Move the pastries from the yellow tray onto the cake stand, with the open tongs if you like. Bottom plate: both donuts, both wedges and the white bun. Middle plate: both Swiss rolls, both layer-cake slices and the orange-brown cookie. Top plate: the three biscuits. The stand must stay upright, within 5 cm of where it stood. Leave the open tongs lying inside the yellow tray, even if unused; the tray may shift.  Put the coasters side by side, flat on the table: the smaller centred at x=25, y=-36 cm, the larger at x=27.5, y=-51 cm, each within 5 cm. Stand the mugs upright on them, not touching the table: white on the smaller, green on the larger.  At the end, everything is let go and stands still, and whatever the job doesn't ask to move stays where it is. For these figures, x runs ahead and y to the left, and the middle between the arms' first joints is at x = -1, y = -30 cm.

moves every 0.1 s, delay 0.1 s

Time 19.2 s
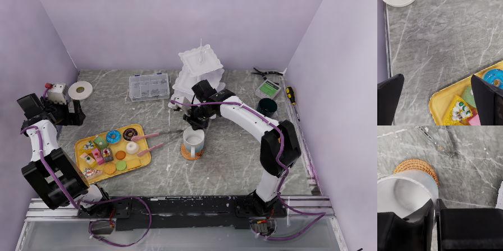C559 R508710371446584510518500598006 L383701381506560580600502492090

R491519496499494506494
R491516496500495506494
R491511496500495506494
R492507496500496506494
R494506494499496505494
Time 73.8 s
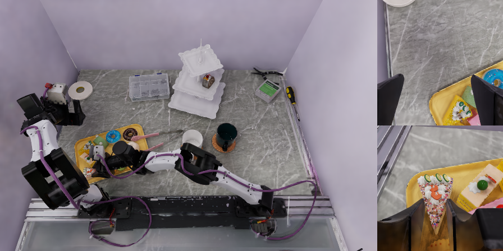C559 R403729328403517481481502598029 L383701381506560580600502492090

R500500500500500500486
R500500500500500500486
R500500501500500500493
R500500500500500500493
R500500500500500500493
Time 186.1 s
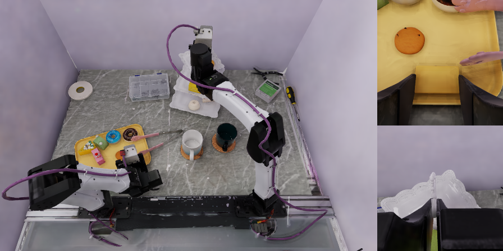C559 R514656433507507600600496494006 L441734343466544583593504536056

R503504512
R502504510
R501503507
R501503504
R500503502
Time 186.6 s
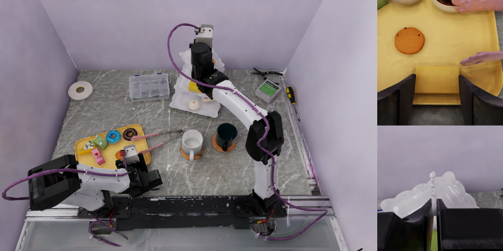C559 R515656436507506600600496493006 L441734343466544583593504536056

R500502501
R500502500
R500502500
R500502500
R500502500
hold
hold
R500502500
R500502500
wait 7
R500501500499500500522 L498495499
R500500500499500500522 L496489498
R499499491499500500520 L494484497
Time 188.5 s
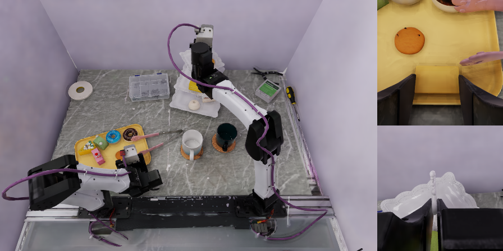C559 R515659436507507599600495493016 L441734343466544583593504536056

R499485482503500502500 L493481496
R499468473507500505500 L493481495
R500458468509500507500 L492482494
R500458461507498507500 L492483493499500503490
R500459457505496508500 L492482493499500503490
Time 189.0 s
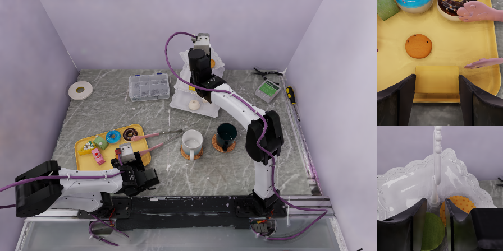C559 R515667432508514599599489494027 L439728342466543583593503536056

R508461450501492508500 L494480493498500503490
R515463445498488510500 L494477493498501503490
R522467442495484511500 L502470499497502502490
R525472441494481511500 L508465504496504502490
R531478439493479511500 L518457513495506502490
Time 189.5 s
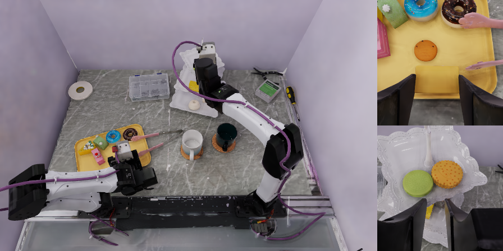C559 R520667414498525597599487506027 L439720341466544584593504535056

R536485436491477510500 L523453519494509503490
R538490431491476510500 L529448527494513503490
R538492427491475509500 L536444533495516502490
R537498425492476507500 L543439542496521501490
R535503425493476505500 L548436549498525500490
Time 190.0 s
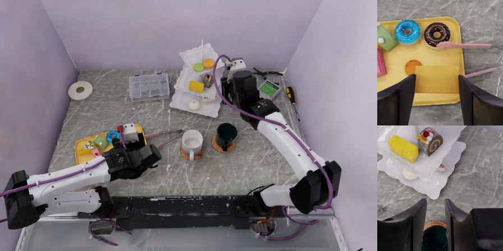C559 R540673391478545587596495526027 L447700350473546584596506528055

R531508426495477503500 L552438555499529500490
R529512428496479502500 L554441558501532500490
R523511433499481502500 L557442562503536499490
R519510439501483501500 L559443564505538498490
R513508447503485501500 L560444566507540496490
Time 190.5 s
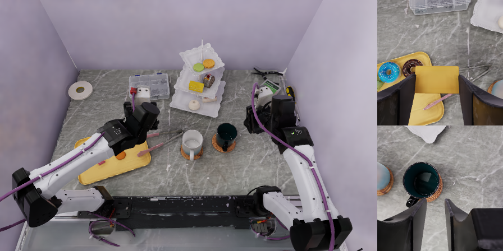C559 R559684364467559574592502540027 L461680372493549587600508503055

R510507453504487501500 L561445567509542495490
R506504461505489501500 L561447568510543493490
R504502467507490500500 L561448568512544492490
R502498477508492500500 L560452565513543491490
R501495485509494500500 L558456562514542490490
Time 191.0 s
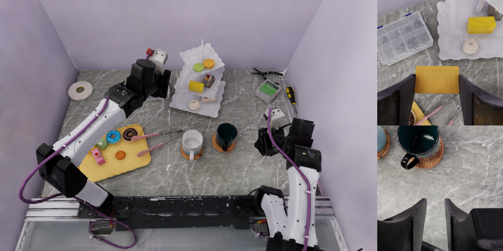C559 R568692346464563568590506543027 L476667400527547584594505467055

R498490494510494500500 L554461556514539490490
R494486500510494500500 L550464552514537489490
R493485504510494499500 L545468544514533489490
R493484506511495499500 L541471539514530489490
R494483507511496499500 L536476531513525489490
